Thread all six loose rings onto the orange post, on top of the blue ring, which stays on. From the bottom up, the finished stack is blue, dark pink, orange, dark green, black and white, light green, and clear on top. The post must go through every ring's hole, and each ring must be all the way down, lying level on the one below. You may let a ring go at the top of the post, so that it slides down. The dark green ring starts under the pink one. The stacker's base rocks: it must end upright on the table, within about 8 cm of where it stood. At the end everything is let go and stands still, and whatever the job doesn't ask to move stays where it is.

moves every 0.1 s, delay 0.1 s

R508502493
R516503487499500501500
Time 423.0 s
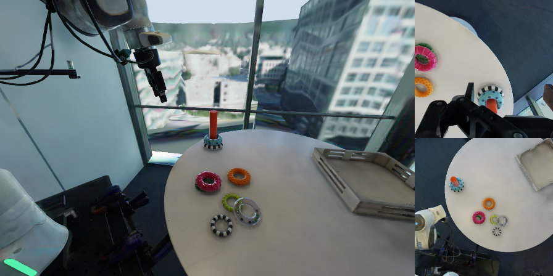C528 R457539393513598511449497586087e378443294

R526510479498500502500
R534516473498499502500
R533517474497499502500
R532522475497498502500
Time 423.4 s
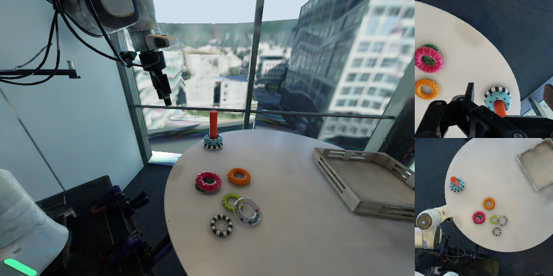C528 R465542387510599510451496587087e381443295

R531526477498498501500
R532529476498498501500
R525522482
R525524482498498500500
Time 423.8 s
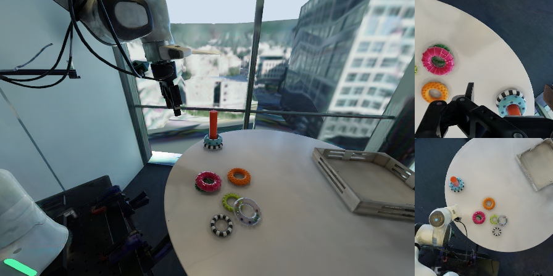C528 R473550381508599508451497587087e386442298

R525526482498497500500
R528531479498497500500
R523525482498498500500
R523527482498498501500
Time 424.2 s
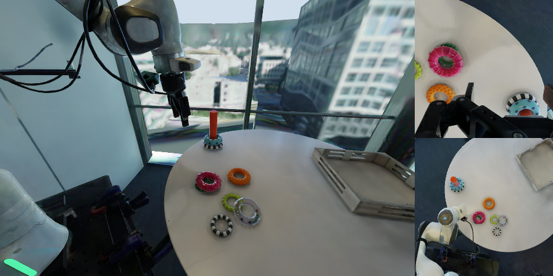C528 R479558376507600507451497587087e392442301

R524530482498498501500
R527534480498498501500
R522526484498498500500
R522529484498498501500
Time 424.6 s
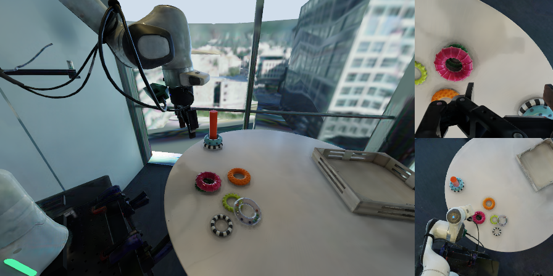C528 R484567371505600506451497587087e398442305

R523530485498497501500
R526534483498497501500
R523526486498498500500
R523526488498498501500
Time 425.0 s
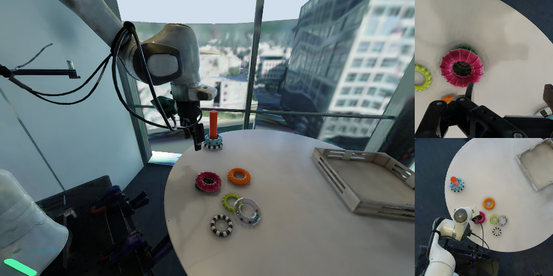C528 R489576366503600504451498587087e405444308

R522523490498498501500
R521521491498497501500
R519518492498497500500
R517515493498498500500
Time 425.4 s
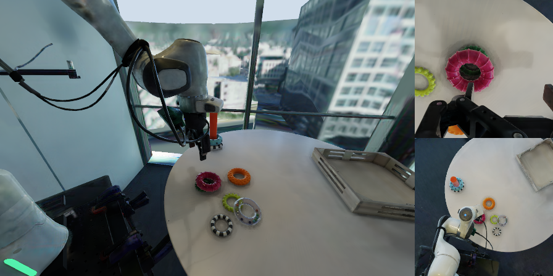C528 R492583364502600503451498587087e412446312

R516512494
R515510494498498501500
R514509494
R513508494
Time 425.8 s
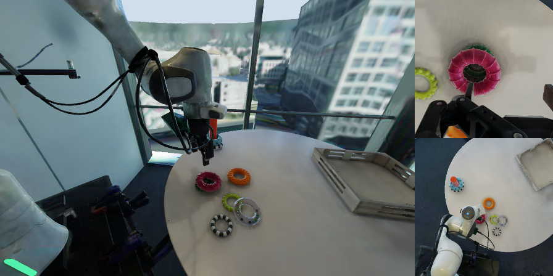C528 R494587363501600502451499587087e416447314

R512508494
R512507494
R511505495499498500500
R510503496
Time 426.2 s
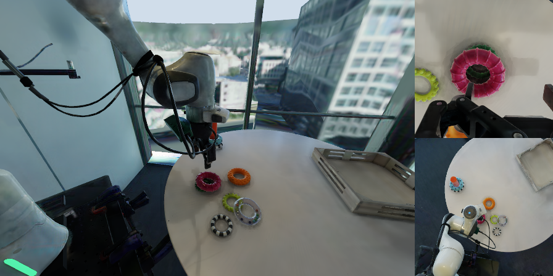C528 R496589362500600501451499587087e418448315

R509501497
R509500497
R508499497
R507499497
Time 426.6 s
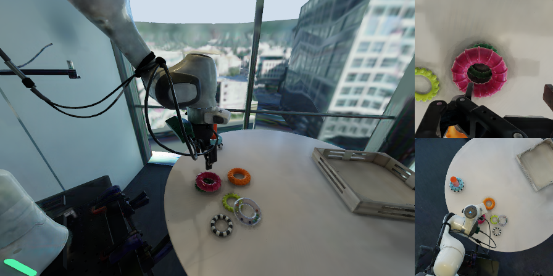C528 R497589362500600501450499587087e419448315

R504500498
hold
hold
hold
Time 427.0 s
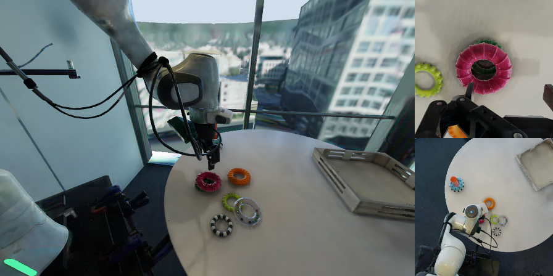C528 R498589361500600500450500586087e420449315

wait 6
R499509502498500503500
R500518504498500505500
R501518505498500504500
R501521505498500506500
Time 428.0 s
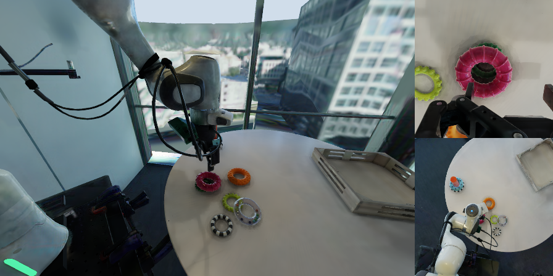C528 R498592361497600499449500586087e422450316

R499521504497500507500
R499519504497500507500
R500516505498500505500
R500514505499500504500
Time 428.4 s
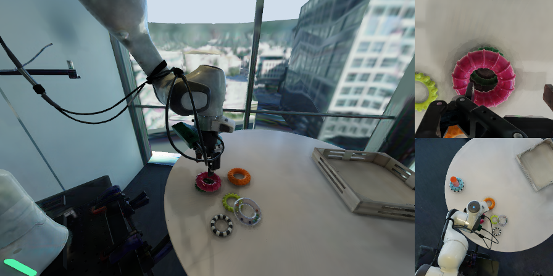C528 R497597360491599495449500586087e427453319

R499512505499500504500
R498511504499500504500
R498510504499500504500
R499509504
